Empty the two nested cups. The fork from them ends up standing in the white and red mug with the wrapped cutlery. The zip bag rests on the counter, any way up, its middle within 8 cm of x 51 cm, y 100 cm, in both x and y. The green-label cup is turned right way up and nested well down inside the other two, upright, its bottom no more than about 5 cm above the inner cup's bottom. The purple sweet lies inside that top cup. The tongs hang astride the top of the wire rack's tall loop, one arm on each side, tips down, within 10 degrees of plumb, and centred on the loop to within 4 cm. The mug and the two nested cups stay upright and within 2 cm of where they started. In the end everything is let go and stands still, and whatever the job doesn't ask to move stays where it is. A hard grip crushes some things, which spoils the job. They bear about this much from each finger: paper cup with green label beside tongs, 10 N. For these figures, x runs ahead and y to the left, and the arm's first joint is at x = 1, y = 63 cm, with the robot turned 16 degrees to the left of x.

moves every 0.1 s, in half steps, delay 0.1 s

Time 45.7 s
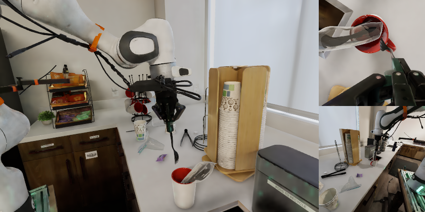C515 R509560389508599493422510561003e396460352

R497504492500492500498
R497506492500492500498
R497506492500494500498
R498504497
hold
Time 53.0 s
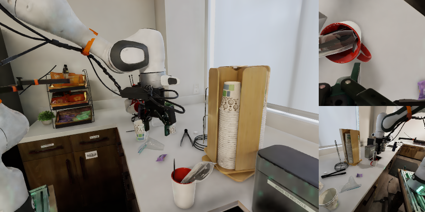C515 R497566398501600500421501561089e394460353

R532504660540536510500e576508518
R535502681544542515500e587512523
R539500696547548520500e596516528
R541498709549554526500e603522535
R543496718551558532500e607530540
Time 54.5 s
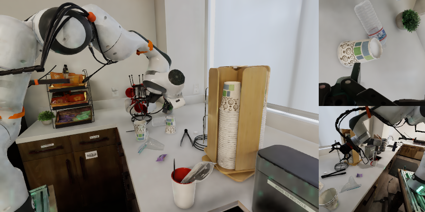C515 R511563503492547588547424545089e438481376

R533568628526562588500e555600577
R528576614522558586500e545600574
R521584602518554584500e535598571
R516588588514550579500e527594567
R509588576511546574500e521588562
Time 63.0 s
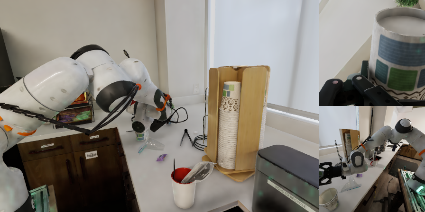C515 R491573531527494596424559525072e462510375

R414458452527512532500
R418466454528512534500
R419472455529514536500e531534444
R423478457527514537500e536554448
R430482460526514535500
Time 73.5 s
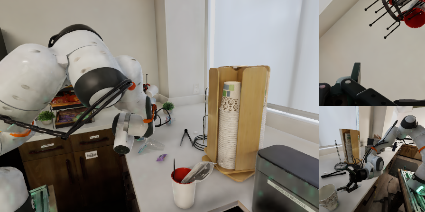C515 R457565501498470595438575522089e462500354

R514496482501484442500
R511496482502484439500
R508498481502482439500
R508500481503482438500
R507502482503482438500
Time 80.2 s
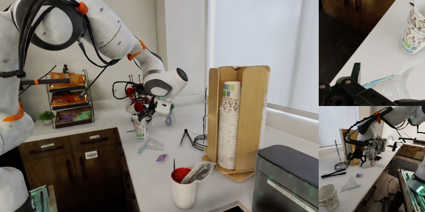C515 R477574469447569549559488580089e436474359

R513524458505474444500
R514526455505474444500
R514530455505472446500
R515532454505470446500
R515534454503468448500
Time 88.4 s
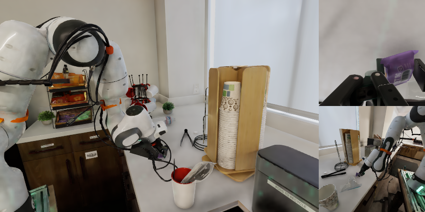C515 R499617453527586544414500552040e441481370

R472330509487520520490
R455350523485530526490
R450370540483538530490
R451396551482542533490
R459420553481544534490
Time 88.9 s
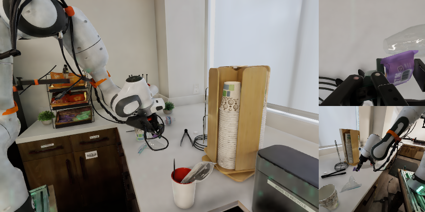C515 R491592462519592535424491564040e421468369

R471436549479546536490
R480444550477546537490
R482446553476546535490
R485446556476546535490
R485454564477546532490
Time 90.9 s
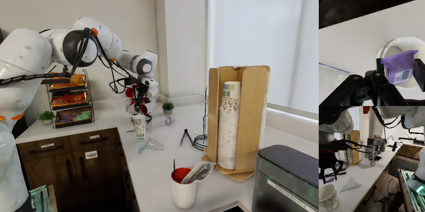C515 R461572507466594508501491600040e429488395

R507508530487520512490
R508506521487518510490
R511504514488516507490
R510502510488516507490
R509502508489514506490
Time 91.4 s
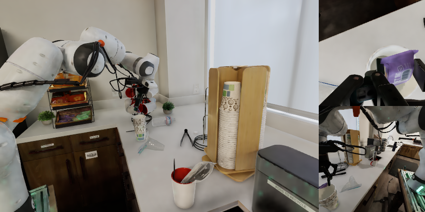C515 R459573513461592509508494600040e431495401

R510502507489514506490
R510504507489514506490
R511504502488512504490
R515504496490510503490
R517502492490508503490
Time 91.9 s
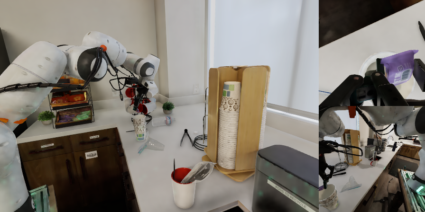C515 R458573516458590509512496599040e432498403

R519500488491508502490
R519500488490508500490
R518500487490508500490
R516500488492506499490
R514502492494504499490
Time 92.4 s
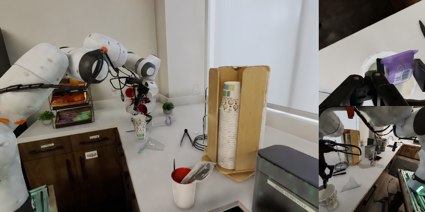C515 R459573516457590508514499599040e432500404

R508504497
R503504498
hold
hold
hold
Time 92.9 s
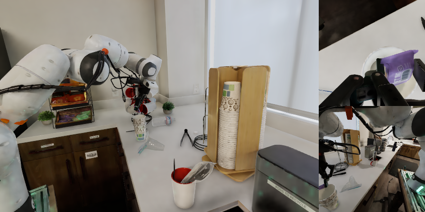C515 R459574515457590507516500599040e433501404

R503498498
R503498498
hold
hold
hold
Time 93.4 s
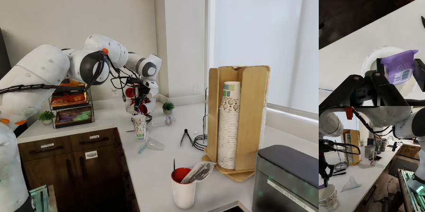C515 R460574515458591506515500599040e433501405

hold
R499516498
R499534498
R499558498
R500576500
R500588503
R501590504
R502582503
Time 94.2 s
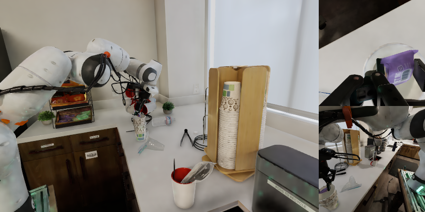C515 R459585515457590505516502599040e434504405

R502572503506496498490
R502550503506496498490
R502530503505496496490
R502514503505498496514
R502508503505498496507
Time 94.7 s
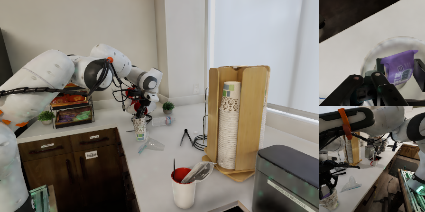C515 R460593515457590505516503599040e435506406

R502506503506498498507
R501506502506498498500
R500506500
R498504497
R496500495
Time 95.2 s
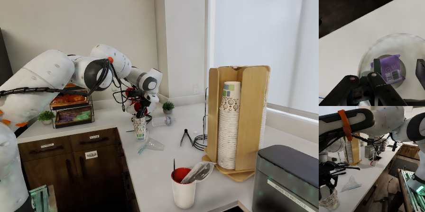C515 R460594516458591506515500599046e434506406

R496496495
R498496497
R498496497
hold
hold
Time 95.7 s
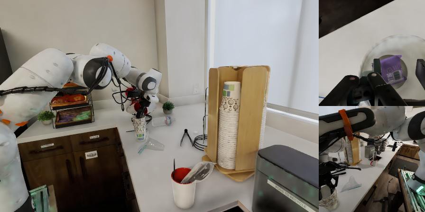C515 R460594515459591506515500599046e434505406

R504472502
R508448501
R517406500
R522372496
R536372488499488498500
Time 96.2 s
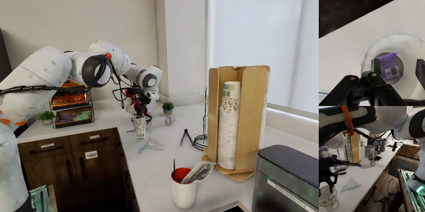C515 R462585515459591508515498599046e434503404

R551386482501480494500
R566436475503466490500
R579480469505458486500
R583512468505452484500
R586528468507450482500
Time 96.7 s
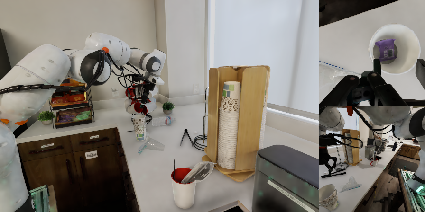C515 R472569510463593505495493600046e435502403

R584528469507448482500
R585524467507448482500
R585518467507448482500
R587518465507448482500
R587518465508448481500
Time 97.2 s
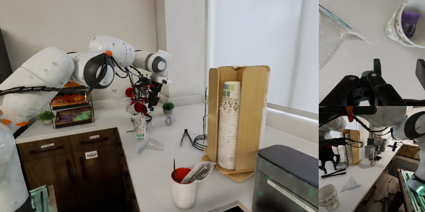C515 R486572503472596501462488592046e438504402

R586520468508450481500e512510496
R588528471510450480500
R587534470509450478500
R585546467509448478500
R581552462508448477500
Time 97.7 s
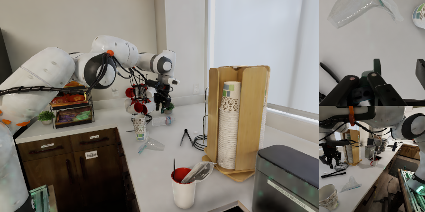C515 R501577497482598502434487574046e441504400

R577558460507450480492
R572560459507450480492
R552546469505462484495
R550546470505462484500
R550546473505462484500
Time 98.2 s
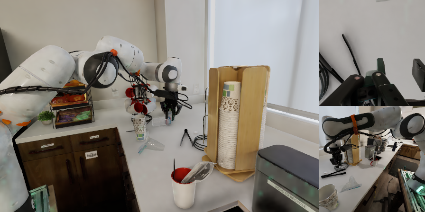C515 R514587491492600505415490552039e444503396

R540540477504466485500
R539540479503468488492
R534534482504472489492
R530530487504474489495
R528526491503476490500
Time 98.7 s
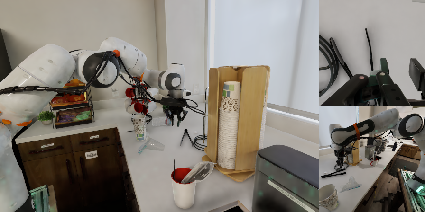C515 R522595486497600507406495535031e446502394

R524520495503480490500
R519516498502484493500
R516514501502486493500
R516514501502488493500
R517514502502488493500
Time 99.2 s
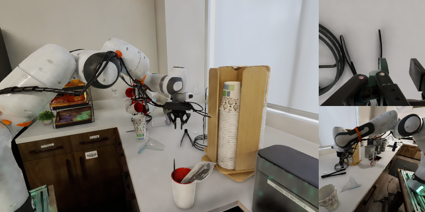C515 R525598484500600509403498526032e447502392

R517514502501488494500
R515512504501490494500
R512510506502492496500
R509508508502494496500
R507506510
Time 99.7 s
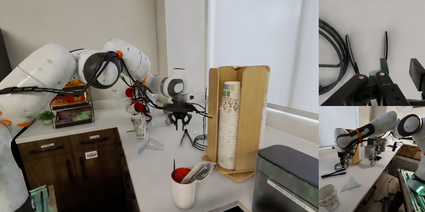C515 R527600483501600510402499522032e448502391

R506504511
R506504511
R506504511
R504504509
R506506508
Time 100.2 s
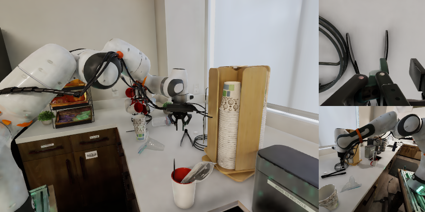C515 R527600484502599510402500520032e448503391

R506506505
R506504505
R505502504
R504498505
R504498505
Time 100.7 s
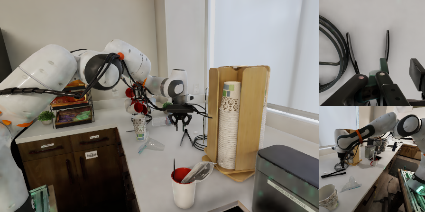C515 R527601484502599510402500519032e449503391

R504498505
hold
hold
hold
R496500498
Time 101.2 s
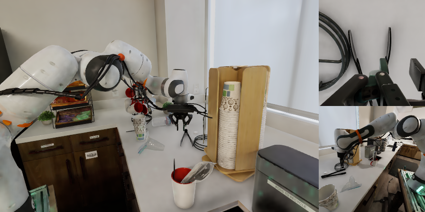C515 R528601485502599511402500520032e449504391

R496498498
R496498498
R496498498
R496498498
R498498497
R498498497
R499498496
R499498496
hold
R501524504
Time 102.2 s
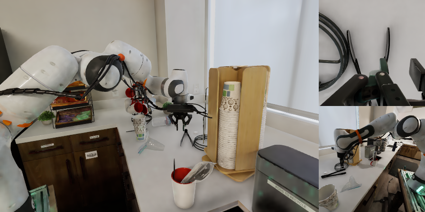C515 R527601485502599510402500520032e449505392

R504548512
R506576521
R512596529500502500500
R517594532
R521588532
R523578530504502495500
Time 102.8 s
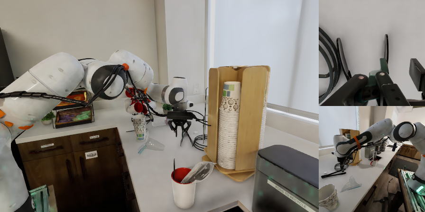C515 R526614487499600508402498520032e451513395

R523568528505502494500
R522562526505502494500
R521544522505500494500
R520528517505500494500
R518514514504500495500
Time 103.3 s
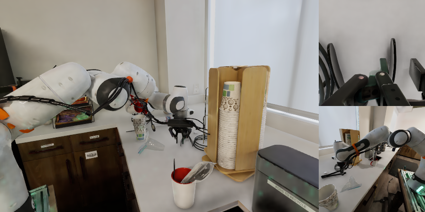C515 R527624489500600508402498521032e452521397

R517506512504500495500
R516504511504500495500
R512506509
R510506507502500496468
R506506505503500498468
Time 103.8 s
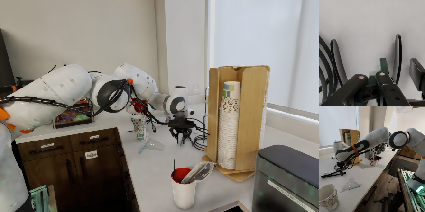C515 R528625490501600509402499521029e452523398

R505504504502500499471
R501502502502500499481
R500500500500500500490
R498500501500500500493
R497498500500500500493
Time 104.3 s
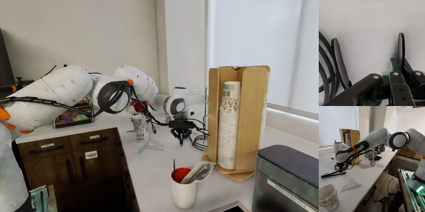C515 R529625491503600510402500521007e452522398

R497498500500500500493
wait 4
R496474495
R494448492
R492402489503504498493
R487366482506508495493
R483366478510518487493
R482384473516528481493e451348457
R480412467520534477493
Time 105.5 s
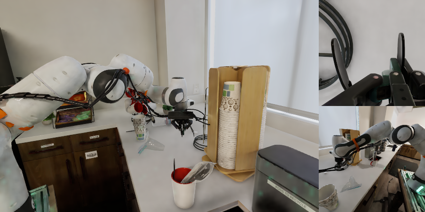C515 R532606493512598516404507528007e449511396

R480434463521536474493
R477444462521538474494
R477444462521538474494
R479442466521536472494
R480440467521536472494
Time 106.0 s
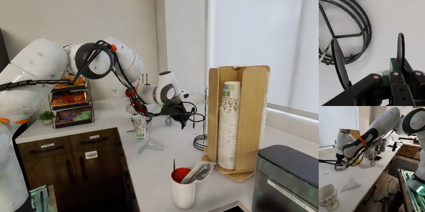C515 R534595492535590526416518551007e440495394

R482440469524536472494
R483442470524536472494
R486444475524536472494
R489446478524536472494
R494450485525536474494
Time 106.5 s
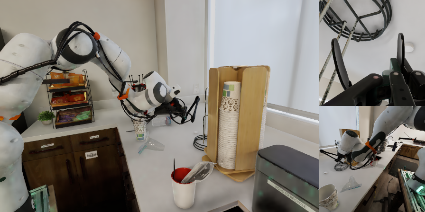C515 R536583490560575529435524572007e426489399

R498454491525536474494
R509462498524536472494
R518468507524536469494
R527472512523536468494
R535474517523536468494
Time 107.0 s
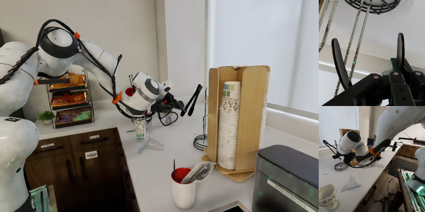C515 R537571490578558524458520589007e407494410

R540474520524536465494
R545472524523536463494e439642578
R550474523523538463494
R551476522520540463494
R550478520520542463494
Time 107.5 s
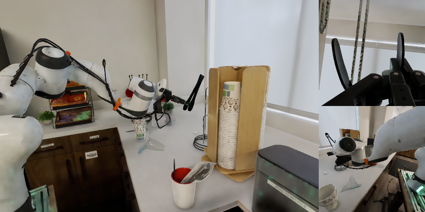C515 R542561494592538513482509598007e395511422

R550478517521542464494
R551478515521542464494
R552480513521540464494
R550490507517536470494
R550500503515530476494
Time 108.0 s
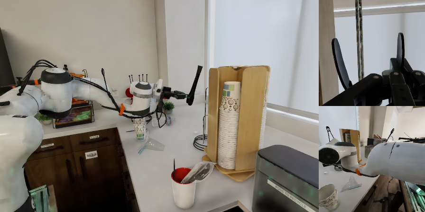C515 R547552499599516496505494600007e394530427

R546514495508522487494
R540520487502514493494
R534522482499512498494
R529522478498510501494
R525522476500510503494
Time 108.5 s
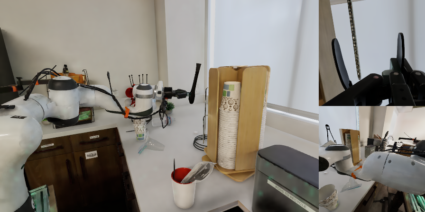C515 R550550501599509491510490599007e399537427

R524524475500510503494
R522522479500508503494
R515518486
R508512494
R500508500
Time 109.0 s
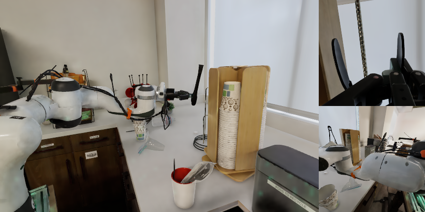C515 R553553498599509487514490599007e401538427

R496504501
R496502501
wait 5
R498498497
R498498497
R498498497
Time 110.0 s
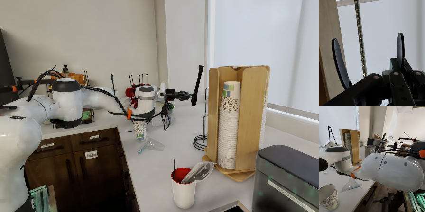C515 R553553499599510487514490598007e402539427

hold
hold
hold
hold
hold
